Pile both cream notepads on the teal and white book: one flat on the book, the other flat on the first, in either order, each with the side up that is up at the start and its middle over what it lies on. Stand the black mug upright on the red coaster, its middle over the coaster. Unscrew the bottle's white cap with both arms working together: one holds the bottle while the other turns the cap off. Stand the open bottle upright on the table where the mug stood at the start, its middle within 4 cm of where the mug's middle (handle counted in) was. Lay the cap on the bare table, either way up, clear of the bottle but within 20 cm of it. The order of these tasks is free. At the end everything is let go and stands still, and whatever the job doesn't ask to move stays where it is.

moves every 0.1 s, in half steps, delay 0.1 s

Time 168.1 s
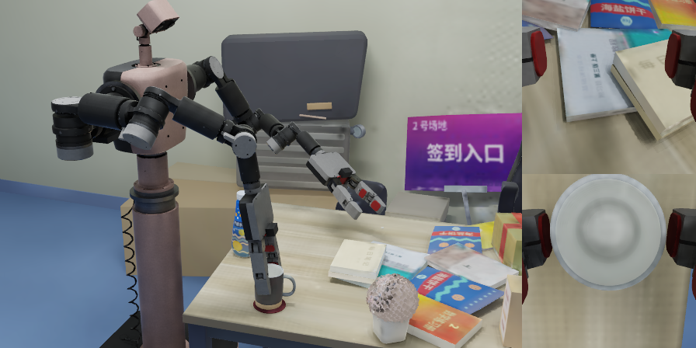C520 R506711620517598495471500404106e436584608 L588697704555547431426490434106e498652826

R494446502
R496442501
R496446501
R496452501
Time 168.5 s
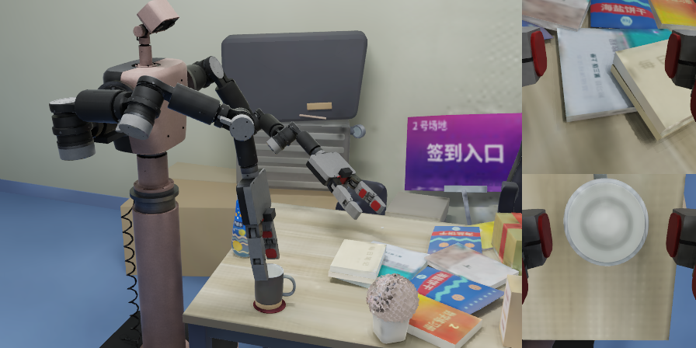C520 R504700620517598495471500404106e433577608 L588697704555547431426490434106e498652826

R498474501
R502494499
hold
hold
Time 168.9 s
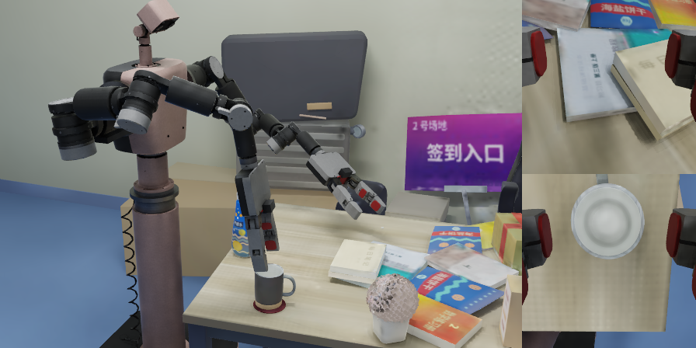C520 R504695621518598495471500404106e432574608 L588697704555547431426490434106e498652826

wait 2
L498500501e501498502
L492506501502504499500e500498506
L482516504504508500500e497502510
L471522508505508502500e495504515
L462526512505510502500e493504522
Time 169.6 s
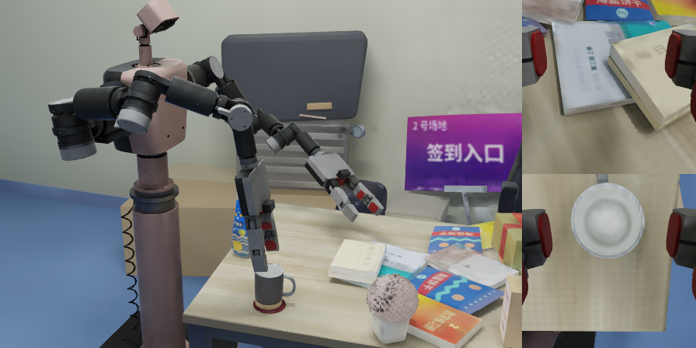C520 R504695621518598495471500404106e432574608 L585699704552549430423491437106e498652828

L451530512507514502500e492504524
L443534512507516502500e491504527
L431534510507520502500e489504529
L421532510507524502500e488504530
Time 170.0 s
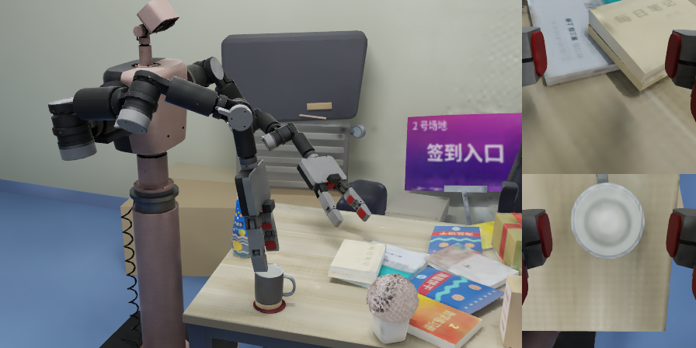C520 R504695621518598495471500404106e432574608 L573706707543553427416493446106e496653833

L412528509505526502500e488504532
L401526509505528502500e486502533
L392520508504530500500e487500535
L388512507502530499500e487500535
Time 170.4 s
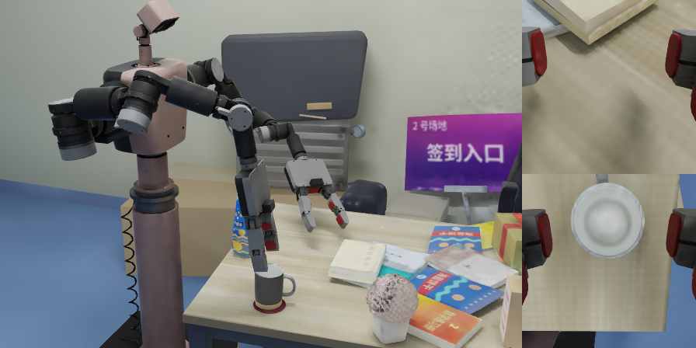C520 R504695621518598495471500404106e432574608 L553712708526557422406495465106e493654840

L383506507500532500500e485498535
L381498507498532501500e486496533
L381490507496532500500e486496533
L384486509495532498500e488496530
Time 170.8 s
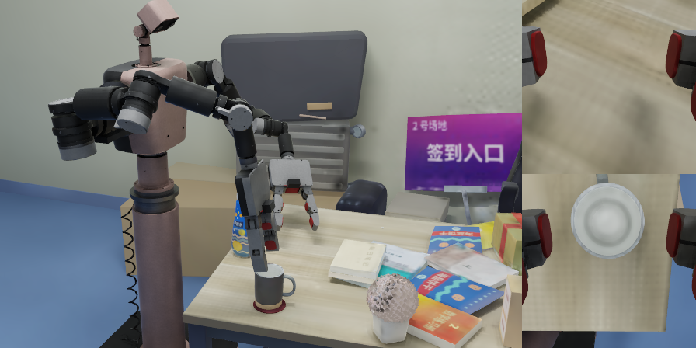C520 R504695621517598495471500404106e432574608 L527712709506556417401496490106e491654847

L388480509493528498500e489494528
L396476508491526499500e488494526
L408476510493524498500e490494521
L422476509493520498500e494494517
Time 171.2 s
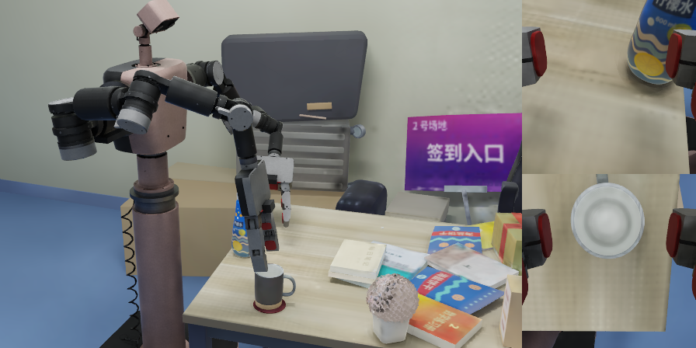C520 R504695621517598495471500404106e432574608 L503707711489551415401498512106e488653852

L437480508493516498500e495494515
L453486506496512500500e495496510
L474492505497506499500e498498505
L492498503e499500503
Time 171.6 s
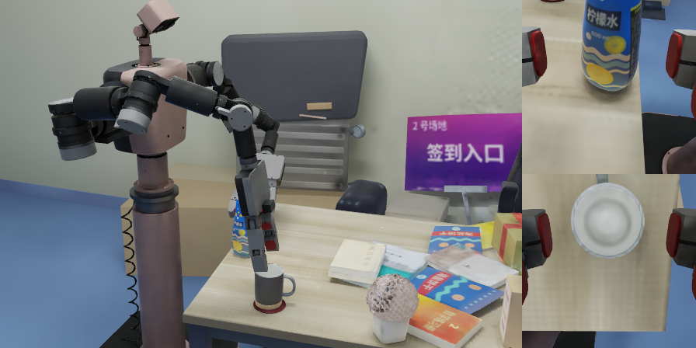C520 R504695621517598495471500404106e432574608 L490703712479548415403500523106e487652855

hold
hold
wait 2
L496506489
L494512479
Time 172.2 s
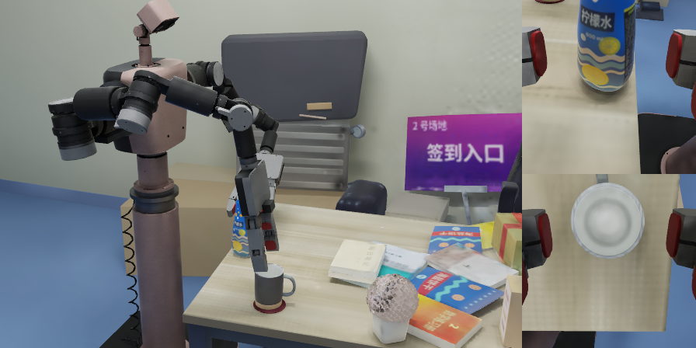C520 R504695621517598495471500404106e432574608 L490703712479547414403500524106e487652855

L492512477
L494512477
L493512475
L493512475
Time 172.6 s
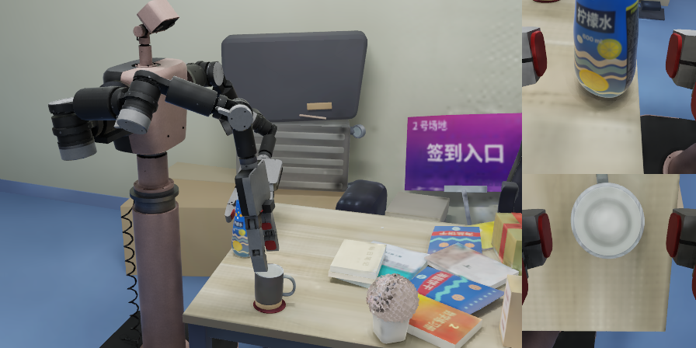C520 R504695621517598495471500404106e432574608 L488706707479548415403500524106e486655851

L494512477
L497506486
L496506484
L494510479
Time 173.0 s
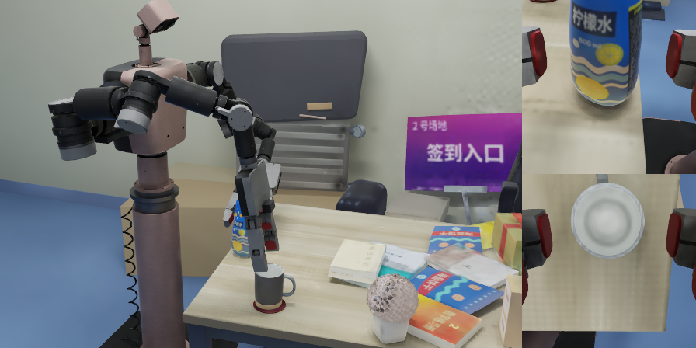C520 R504695621517598495471500404106e432574608 L487708703479548414403500524106e485658846

L494512477e485524471
L494512477e482526468
L495512474
L493512475
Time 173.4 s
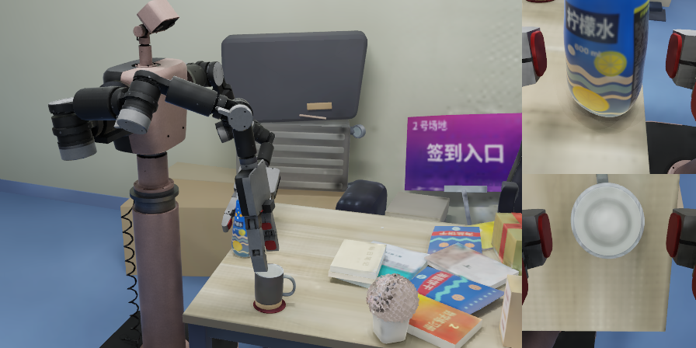C520 R504695621517598495471500404106e432574608 L486711698479547414403500523106e483662841

L494512477
L497506486
L499500496500500500460e487512488
L499498498500500500460e486512490
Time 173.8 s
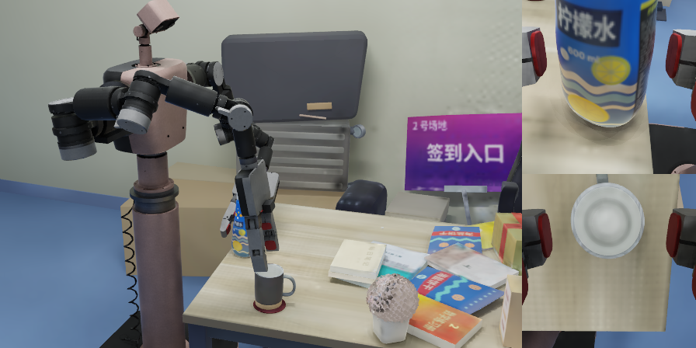C520 R504695621517598495471500404106e432574608 L485713694479548415403500524090e482664838

L501498497501500502460
L500500500500500500460
L500498500500500500460
L500500500501500502460
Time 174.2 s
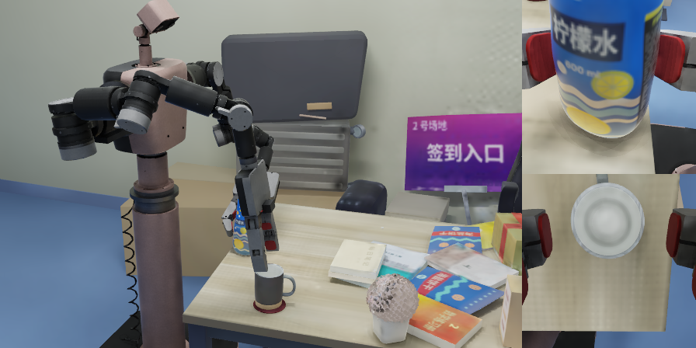C520 R504695621517598495471500404106e432574608 L485713694479548415403500523056e481665836

L502500499500500500460
L500500500500500500460e490508495
Le489508493
hold
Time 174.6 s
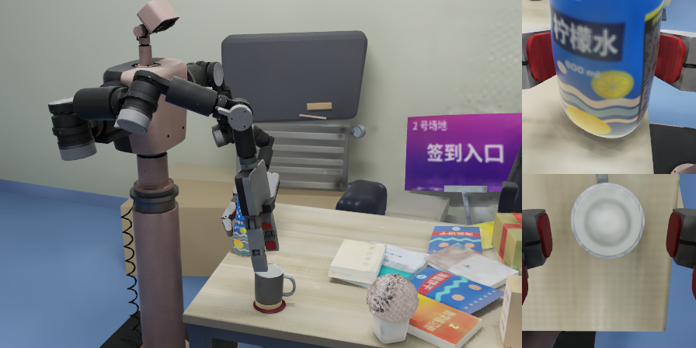C520 R504695621517598495471500404106e432574608 L485713694479548415403499524056e480666836

L500486500
L500470500
L507476491500500496490
L513488483504500492490
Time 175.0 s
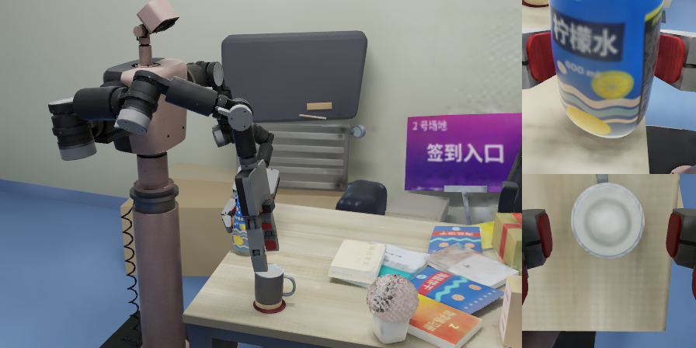C520 R504695621517598495471500404106e432574608 L486709694479548415403500523056e481666835

L512492481504500492490
L512492481502500493490
L510492481502500495490
L509494484502500495490
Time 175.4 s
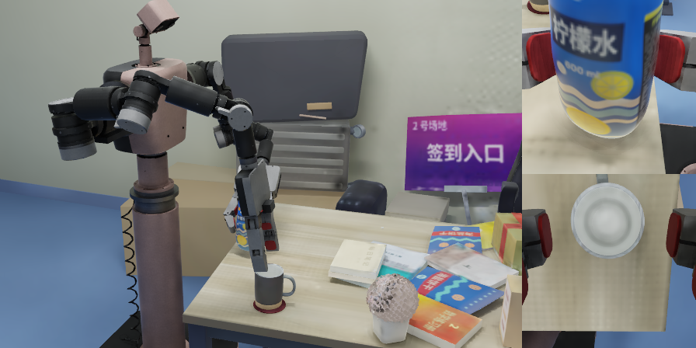C520 R504695621517598495471500404106e432574608 L488707690482551416403505524055e482666831

L509494488e489510476
L507496489500500496490e487510477
L509494488
L507496491501500497490
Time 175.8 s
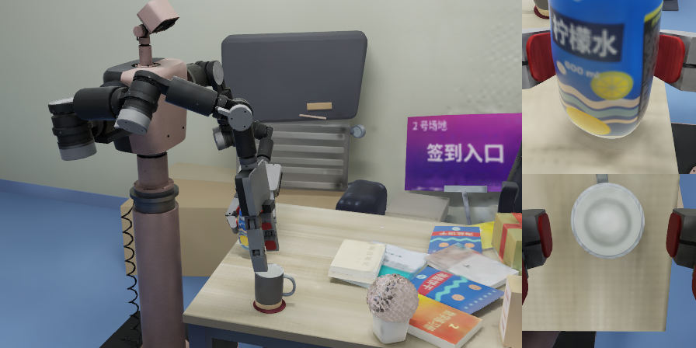C520 R504695621517598495471500404106e432574608 L490706687484552416403508524055e482667826

L507496491503500497490
L505496492
L505496492501500497490e487510481
L506498493e482512481
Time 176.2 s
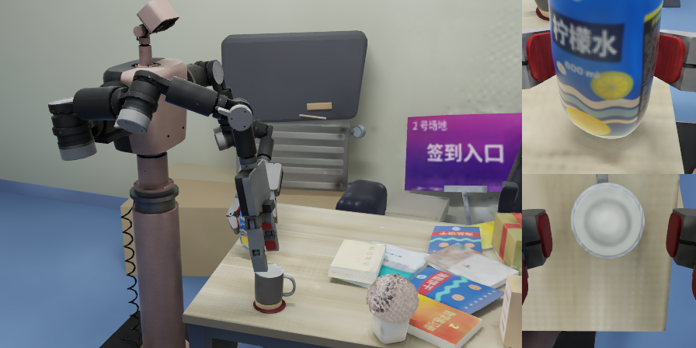C520 R504695621517598495471500404106e432574608 L491706685484554417403509524055e483666824

L506496493499500498490
L505498496
L503500497501498497490
L503500497
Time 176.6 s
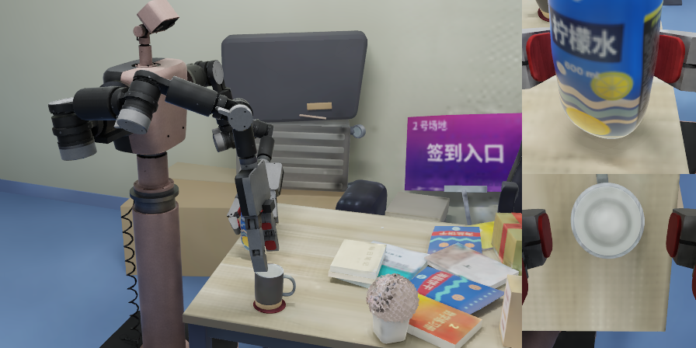C520 R504695621517598495471500404106e432574608 L492705684486554417404511524055e482667821

L500498496
L503498497
L503498497502500499490
L503500497e487506483
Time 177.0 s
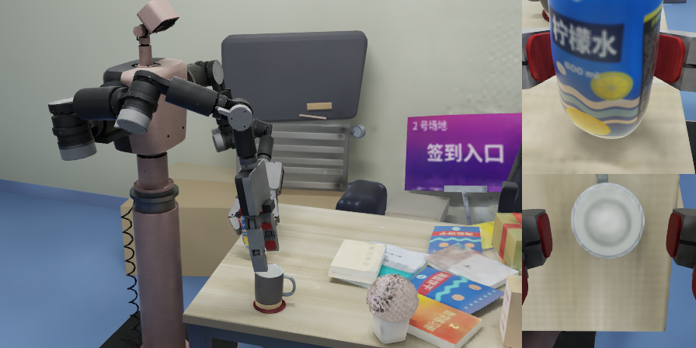C520 R504695621517598495471500404106e432574608 L493705683487555417404512524055e481667820

L503500497e486508484
L503498497499500498490
L503498497
L503500497
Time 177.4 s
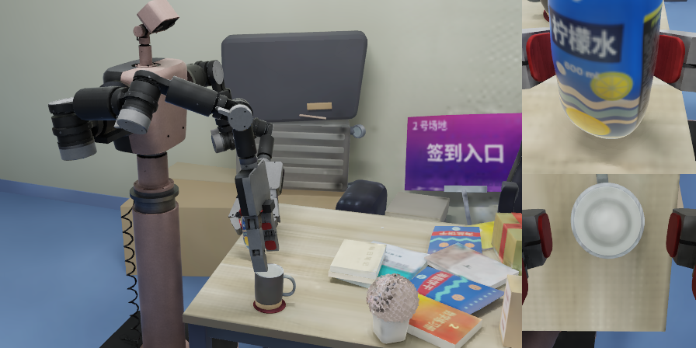C520 R504695621517598495471500404106e432574608 L493705682487555418404513524055e481667817

L503500497
L503500497502500499490
L502500499
Le489506493
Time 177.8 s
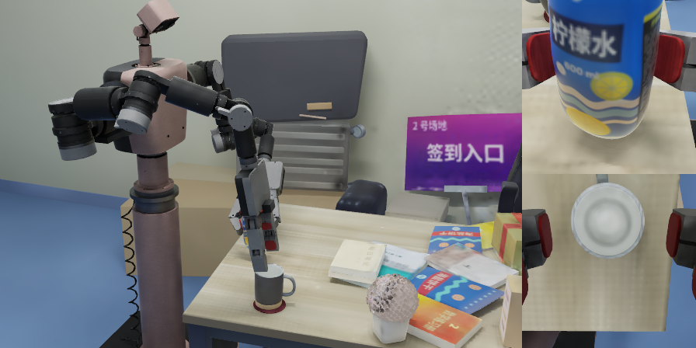C520 R504695621517598495471500404106e432574608 L493704681487556418404514524055e481667816

Le488506496
hold
hold
hold
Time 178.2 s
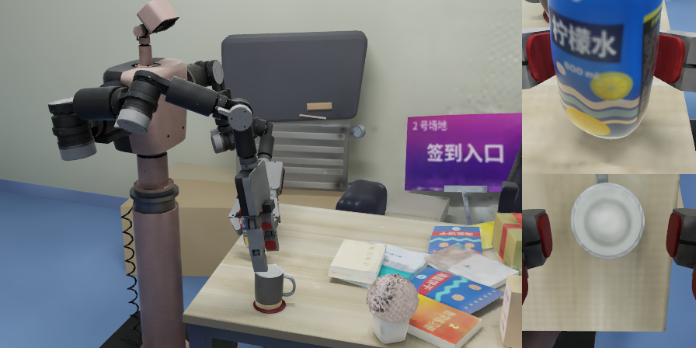C520 R504695621517598495471500404106e432574608 L493704681487556418404513525055e480667816

hold
hold
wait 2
R497500499500502500500e501500502
R495502491501508502500e501502504
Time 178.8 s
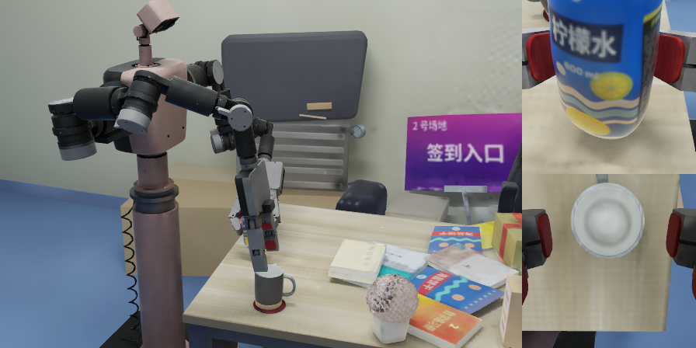C520 R504695621517598495470500404106e432575608 L493705681487556418404513524055e480668815

R489504483500514506500e505504509
R487506477501520508500e509506512
R488506473501526508500e509506514
R486502469503532508500e510508516
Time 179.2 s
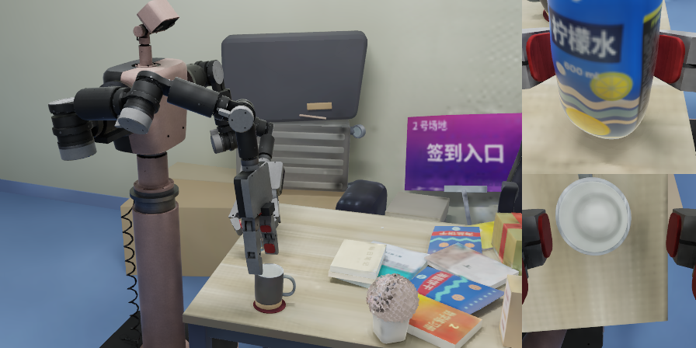C520 R502696617512599494459500409106e433575610 L493705681487556418404513524055e480668815

R493496469502534506500e508508516
R502488470501536504500e512510521
R511482477503538501500e513514523
R521474482504536499500e513516525
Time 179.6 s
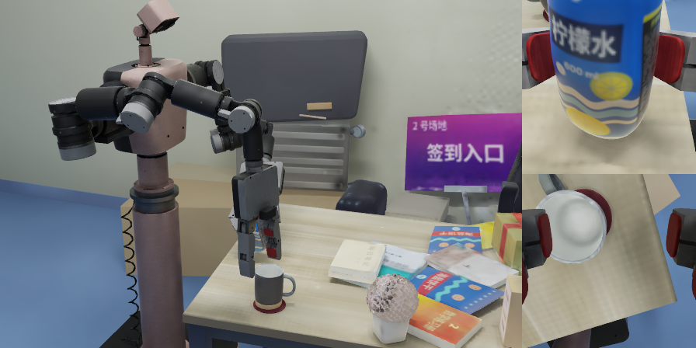C520 R501694611506600494436500423106e435578614 L493705681487556418404513524055e480668815

R535462496504532494500e514518527
R549452505503530490500e514518527
R557442522506524487500e514522527
R563434539507516485500e512522526
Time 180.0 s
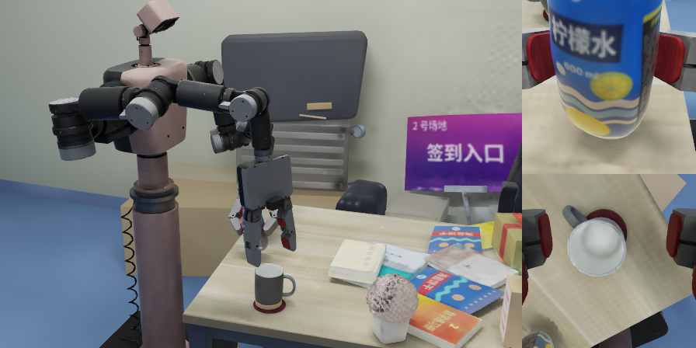C520 R509685612510599497420506441106e438581619 L493705681487556418404513524055e480668815

R562430552505508483500e512522526
R559426574506500483500e509518524
R546428590505492483500e509518524
R529432609505484485500e507518525
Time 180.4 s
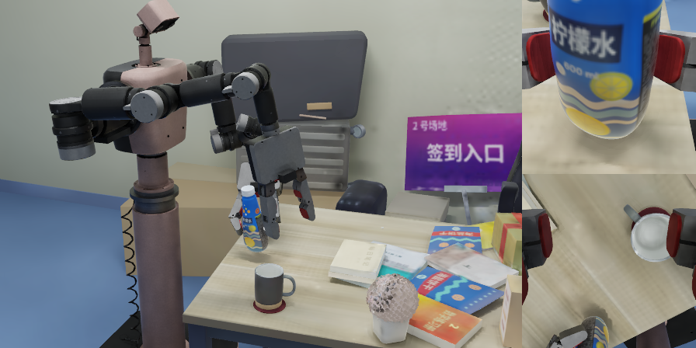C520 R522669625523597501419520445106e440586625 L493705681487556418404513524055e480668815

R509440622504478488500e506518521
R486454624501472491500e503512520
R466468621496468495500e503514520
R446484614496468500500e504514522
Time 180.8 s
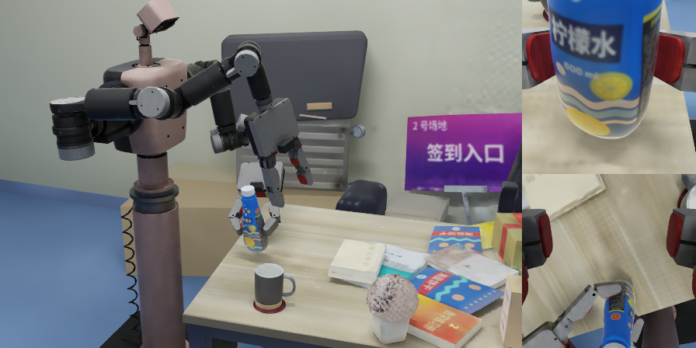C520 R521657652529595509432527432106e442590629 L493705681487556418404513524055e480668815

R429496603494464502500e502514516
R420506589491464505500e501512515
R415514570489468506500e501510515
R417516554489472506500e501512508
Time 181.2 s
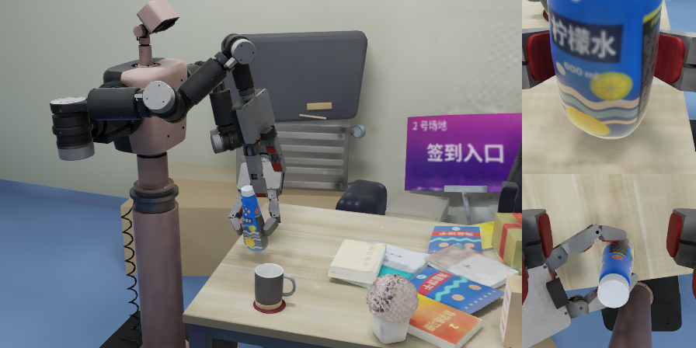C520 R505657674524597511452521415106e442593633 L493705681487556418404513524055e480668815

R426518538491474505500e501510508
R438518523491480505500e500508504
R455514512493486505500e500502506
R476508505497492503500e500502504
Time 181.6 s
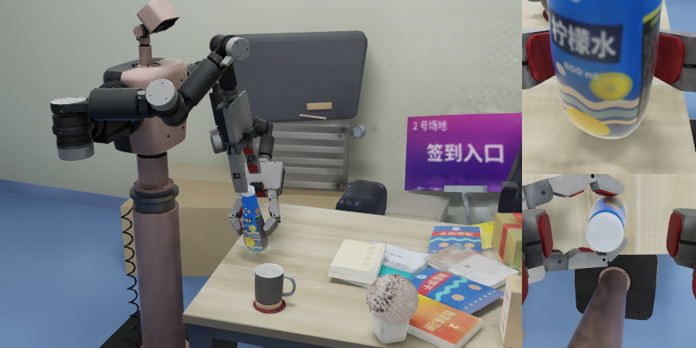C520 R490661682518598508467514407106e442595634 L493705681487556418404513524055e480668815

R492502501e501500502
hold
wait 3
R503508503
R504516505
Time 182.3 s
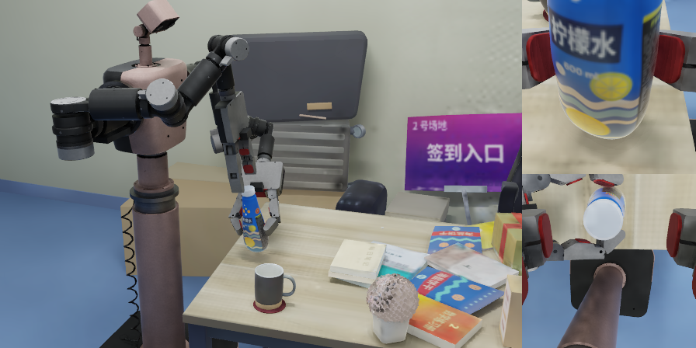C520 R487662682517598508469512406106e442596635 L493705681487556418404513524054e480668815

R504518505
R504516505
R504512505
R504512505
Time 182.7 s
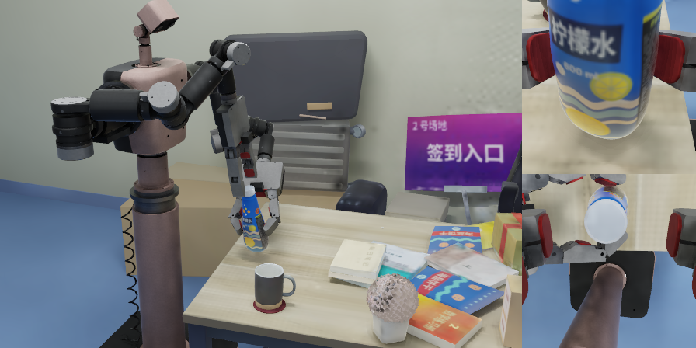C520 R488665683516598508469512406106e443598635 L493705681487556418404513524054e480668815

R501512504
R501510504
R503506503
R501506502500500500489
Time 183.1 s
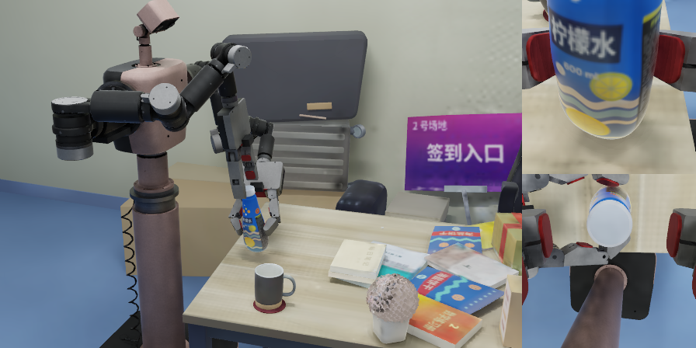C520 R489667684516598508469512406106e443599636 L493705681487556418404513524054e480668815

R500508500500500500489
R502508499
R503506501
R501506502
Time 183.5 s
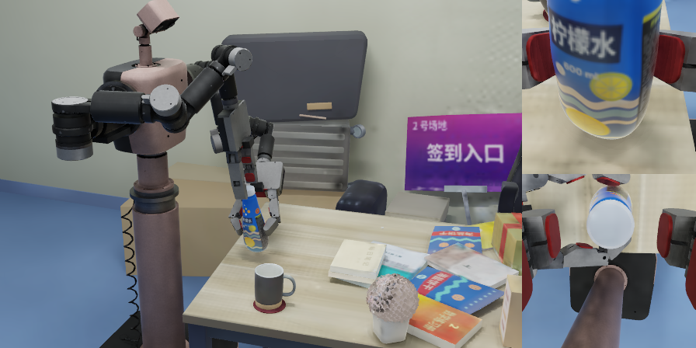C520 R489669684516598508469512406093e443600636 L493705681487556418404513524054e480668815

R500506500
R500506500
R502504499
R500504500
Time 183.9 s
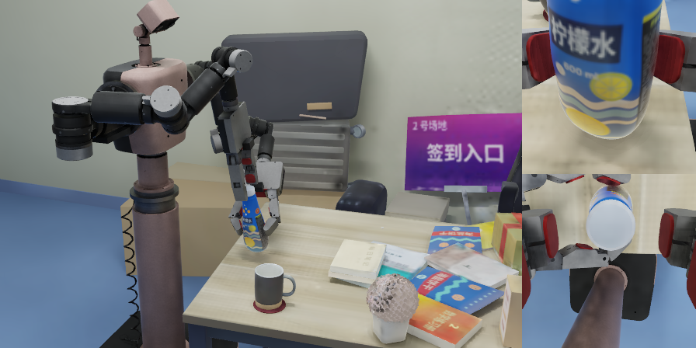C520 R489670684516598508470512406094e443601635 L493705681487556418404513524054e480668815

R500504500
R502504499
R502504499
R500504500500500500484
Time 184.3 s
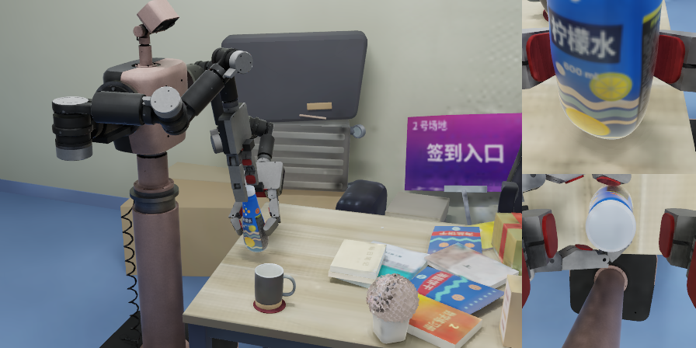C520 R489671684516598508469512406093e443601635 L493705681487556418404513524054e480668815

R500504500500500500485
R502504499
R500502500500500500460
R500500500500500500460
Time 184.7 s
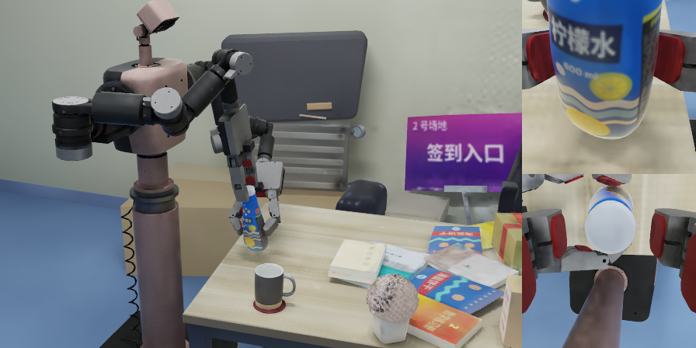C520 R490672684516598508470512406061e443602635 L493705681487556418404513524054e480668815

hold
R500500500500500500506
hold
R500498500500500500507
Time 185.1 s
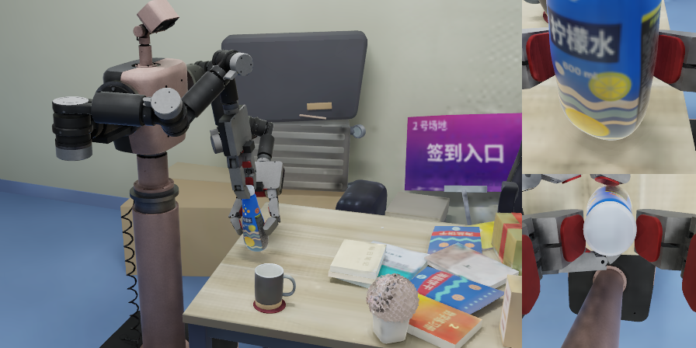C520 R489672684516598507469512406031e443602635 L493704681487556418404514525054e480668815

hold
hold
R500500500500500500506
hold
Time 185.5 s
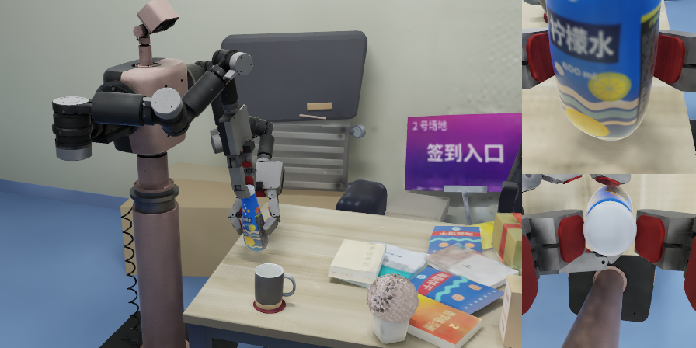C520 R490672684516598507469512406032e443602635 L493704681487556418404514525054e480668815

R500500500500500500507
hold
R500500500498500501506
hold
R500500500500500500505
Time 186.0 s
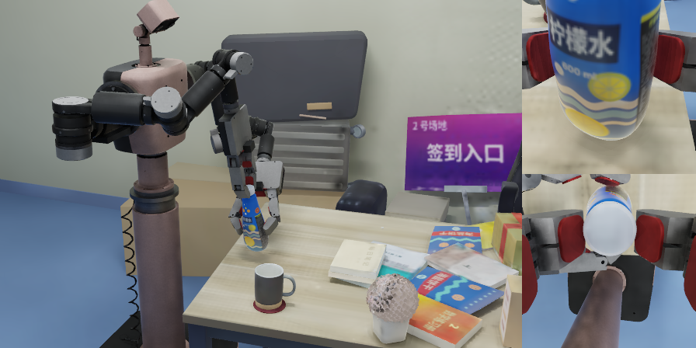C520 R490672684516598507469511406032e443602636 L493704681487556418404514525054e480668815

R500500500500500500505
hold
R500500500500500500506
R500500500500500500506
hold
R500498500492454496500
R500498500485408495500
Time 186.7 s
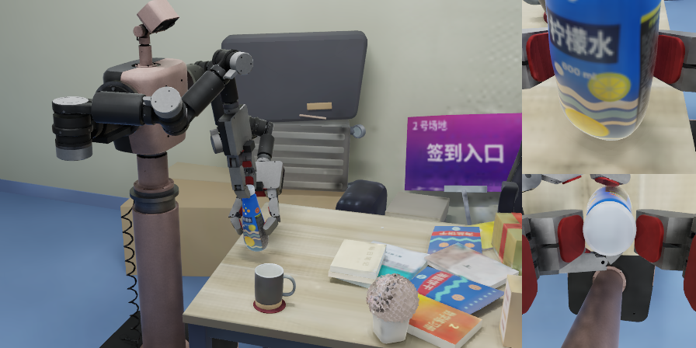C520 R490672684516598507477510403032e443601636 L493704681487556418404514525054e480668815

R499498498483398494505
R499498498485400493500
R502498499485400493500
R500498500483400494500
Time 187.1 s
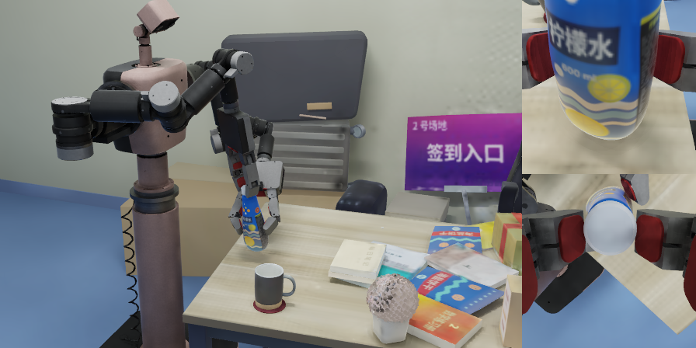C520 R489672684516598507553497415032e443599634 L493704681487556418404514525053e480668815

R499498498483398494500
R500498500485398493500
R500496500485400493500
R499498498483400494500
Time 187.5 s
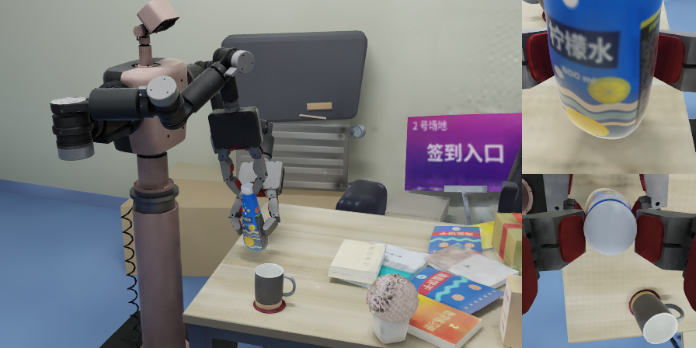C520 R489671684516598507597486481032e442597634 L493704681487556418404514525053e480668815

R500498500483400494500
R500498500485398493500
R500498500492444495500
R500500500497492499500
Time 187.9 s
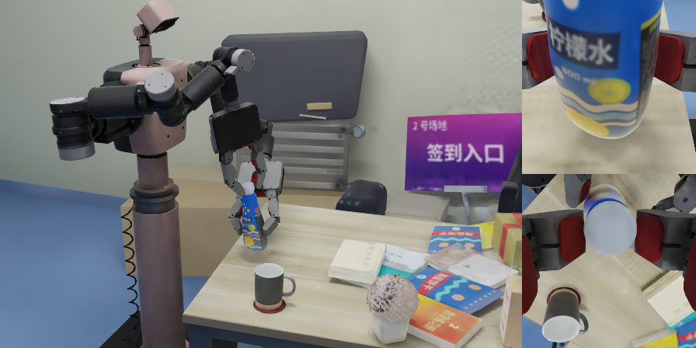C520 R490670684517598507584482551032e442595633 L493704681487556418404514525053e480668815

hold
hold
hold
hold
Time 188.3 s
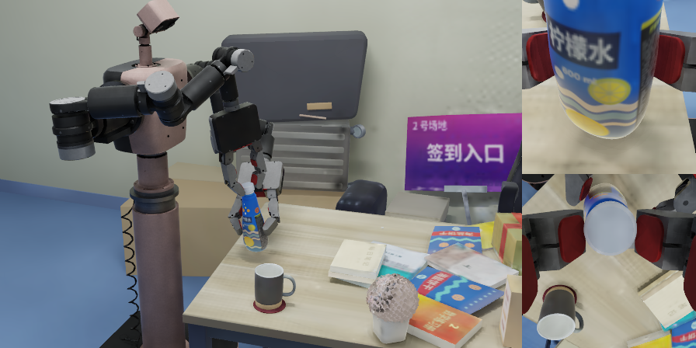C520 R490670684517598507583482553032e442595633 L493704681487556418404514525053e480668815

R499498498500494500500
R499496498499488498500
R500494500497486499500
R498494501497486499500
R498496501497486499500
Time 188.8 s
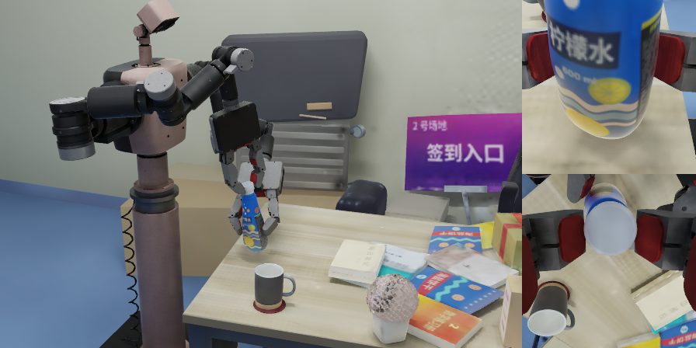C520 R490669684517598507578482560032e442594633 L493704681486556418404514525053e480668815

R500498500498492501500
R500498500498494501500
R500496500498492501500
R500494500499490498500
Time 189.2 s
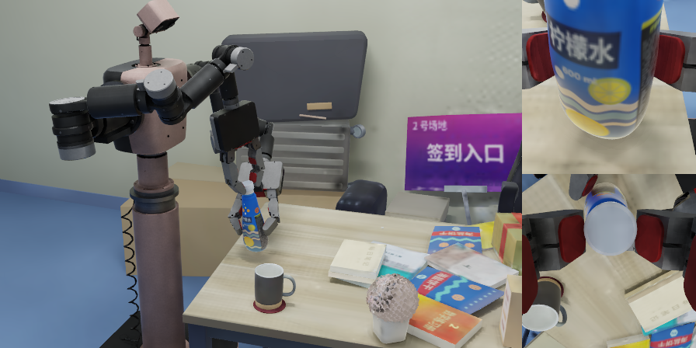C520 R490669684516598507573483566032e442593633 L493704681486556418404514525053e480668815

R497496499499490498500
R499496498498490501500
R500496500498490501500
R498496501497490499500
